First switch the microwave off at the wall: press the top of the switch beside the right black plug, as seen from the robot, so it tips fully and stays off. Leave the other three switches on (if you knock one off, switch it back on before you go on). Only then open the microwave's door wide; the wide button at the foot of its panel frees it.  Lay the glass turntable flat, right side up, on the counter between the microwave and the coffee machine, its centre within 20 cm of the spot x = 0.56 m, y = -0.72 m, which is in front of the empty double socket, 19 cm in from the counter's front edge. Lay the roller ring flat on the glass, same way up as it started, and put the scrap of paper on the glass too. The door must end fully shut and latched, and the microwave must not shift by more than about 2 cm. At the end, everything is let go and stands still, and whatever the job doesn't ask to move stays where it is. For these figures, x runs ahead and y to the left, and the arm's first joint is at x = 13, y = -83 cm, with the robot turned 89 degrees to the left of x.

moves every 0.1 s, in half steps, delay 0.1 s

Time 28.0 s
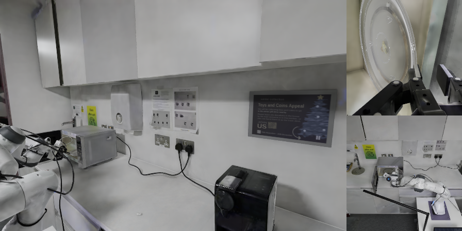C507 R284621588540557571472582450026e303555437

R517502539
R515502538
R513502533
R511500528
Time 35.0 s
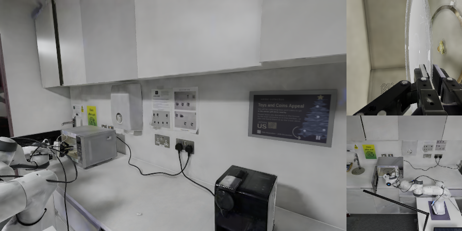C507 R288607598549517586492599485012e297570435

R433500407
R423502380
R419504365
R425504363
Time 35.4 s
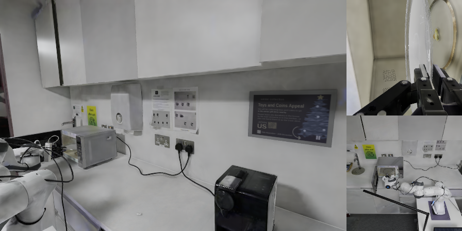C507 R277606588548515586492599487012e292567428

R430506365495502502490
R440508367493502502490
R447510367493504502490
R455512356493504502490
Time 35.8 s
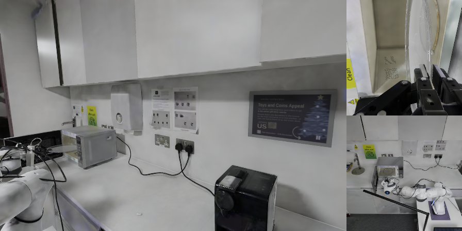C507 R263605568548515587492599487012e287563412

R461510343493506502490
R473510333493508502490
R484508326493508502490
R517508331493512502490
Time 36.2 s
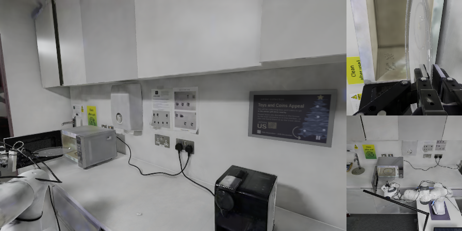C507 R254604547550515585492599487012e286557398

R547510336494516500490
R591510344493522502490
R622510352493524502490
R643508358493526502490e575382439
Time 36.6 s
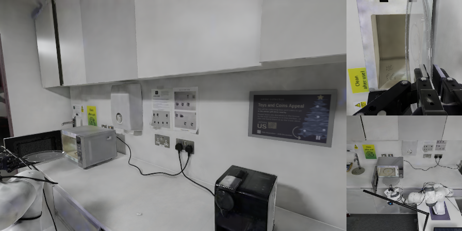C507 R258604523556516581490599488012e289549382

R653506360493526502490e587372459
R658508371490526503490
R659514380488526504490
R663516401490526505490e605376524
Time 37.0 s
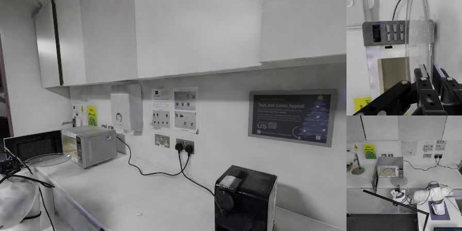C507 R278603504568515572488599490012e298535375

R669514420493526502490e607382546
R676516451493524502490
R681520472492524503490
R685522493492524503490e598416590
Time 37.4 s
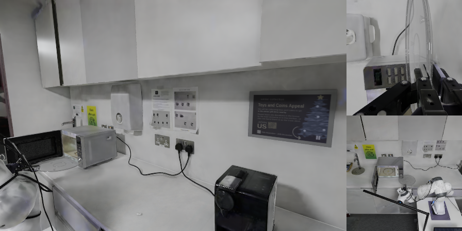C507 R302605495577516562487599491012e309522378

R688520507495524502490e594426599
R691520517495524502490
R690520520497526503490
R688518520497526503490
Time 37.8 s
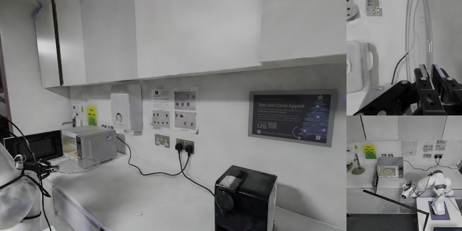C507 R330607497583516553486599492012e320513389

R683520520497526501490e569470581
R662524520497522501490e550482569
R643526519499520502490
R600534513499514502490
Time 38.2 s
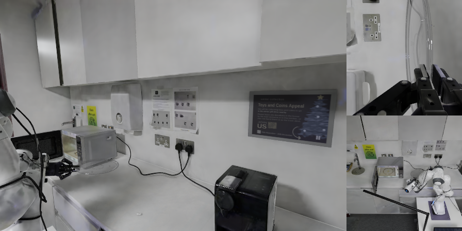C507 R358609502590517541484598493012e328509399

R562538507500508500490
R527548502
R508556501500500494490
R502554501498500499490
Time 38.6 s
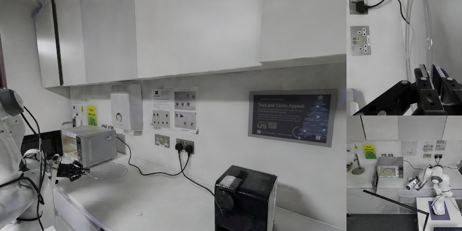C507 R368616503590523536478597492012e330509404

R503552499495502507490
R507544498492504516490e507500516
R508540497488506525490e542484519
R509538493486506531490
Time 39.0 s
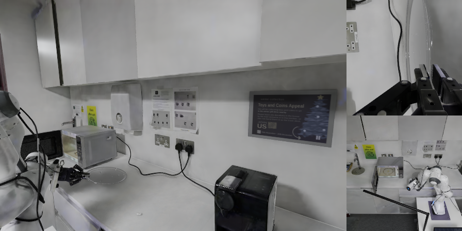C507 R367623504588528538473596490012e326511405

R506536491482506536490
R502540490479504537490
R501542487479502537490
R501534486483500528490
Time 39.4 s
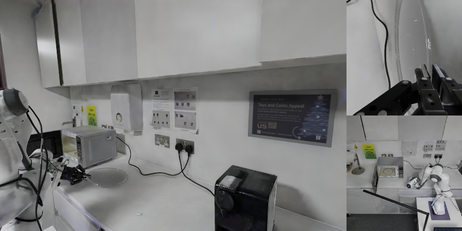C507 R368626505584541535461591487010e333508407

R500528485486500520491
R497522486489500513492
R496518488488500508492
R495516490490500505492
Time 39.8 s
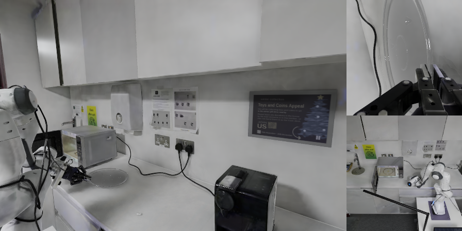C507 R369628504581548533454587485008e341506408

R495516490490498505492
R497514492491500505492
R497512492494502504493
R496508494
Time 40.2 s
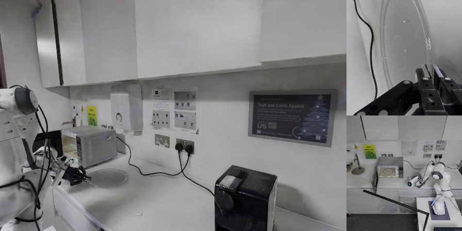C507 R369629504580550533454587482008e341506408

R496508494
R496508494
R498508495
R497506497
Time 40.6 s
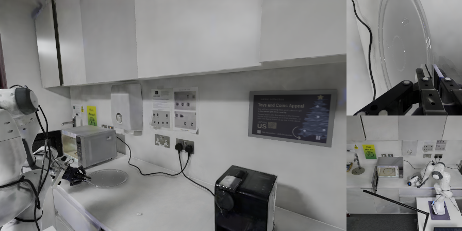C507 R368629503580551531453586481008e341506409

R499504497
hold
hold
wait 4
R498502499500498500519
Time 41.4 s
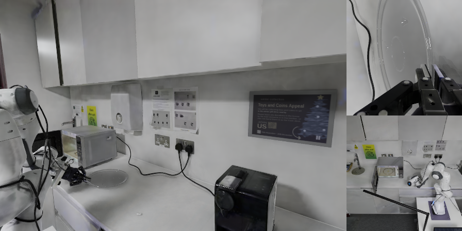C507 R368630503580551531452586481008e341506409

R498502499500498500519
R498502499500498500518
R505492504501500496509
R503488508
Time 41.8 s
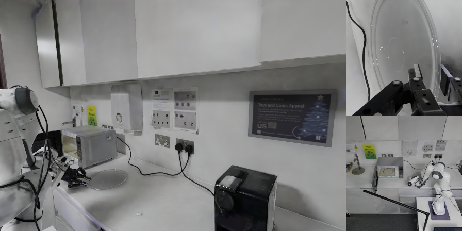C507 R368632502579553531451585480026e341506409

R503486508
R503486508
R503486508
R503488508
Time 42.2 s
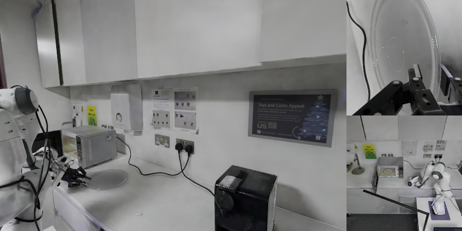C507 R368631502579553531451585480026e341506409

R504490506
R503494503
R490496498
R478498491
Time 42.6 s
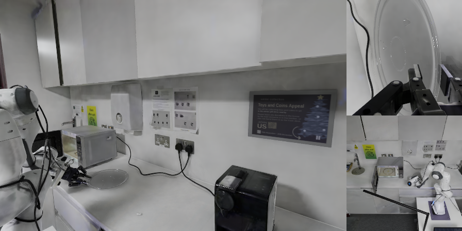C507 R368630503580552531452585481026e341506409

R462500487
R450500480
R445492476
R446482474
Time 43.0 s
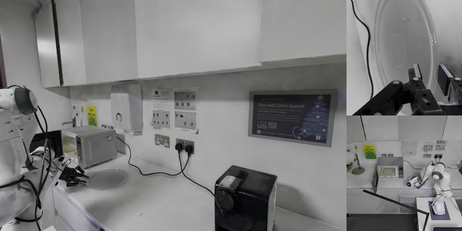C507 R364629502580550532453586480026e341506408

R440452472
R438430467499504508500
R425422473503504514500
R417424482506502522500
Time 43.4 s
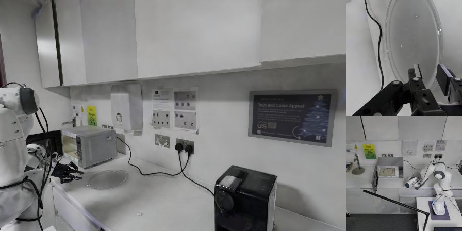C507 R357620500583546533458589483026e346504407

R394440514520500531500
R374450543533500537500
R357458569545500539505
R343464583552500537505
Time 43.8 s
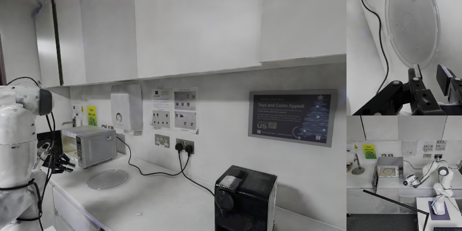C507 R342608504576552538446584492027e356503407

R340474592556504539506
R339480598556506537500
R359488597552510531500
R376496593547510527500e349546490
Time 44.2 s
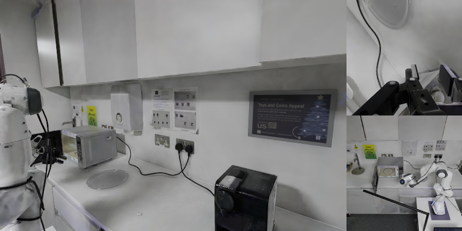C507 R318601519564556552428568515033e344505405

R386506604547514529500e351558506
R391514614547516533500
R389524635549520540500
R385530651552524544500
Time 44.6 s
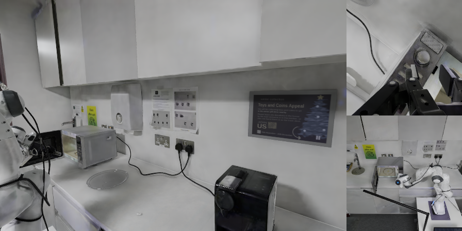C507 R305598531560553559421553533033e328510405

R384540665551526546500
R385548674551528546500
R406554674543524538500
R429556672536518534500e426644617
